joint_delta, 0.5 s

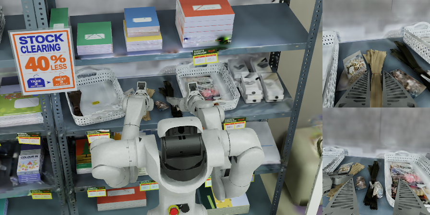R joints -79 2 -10 -137 -1 -78 -1, 401 -130 112, 89 12 -44, 13 -99 0, 119. L joints 61 -10 14 -98 -2 69 8, 497 27 25, 79 -16 -59, -20 -98 0, 33. Base. Camera -1324 209 1451, 77 -11 -62, -14 -99 0

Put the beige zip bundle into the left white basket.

R500500500500500500500499 L473500496466499561497477
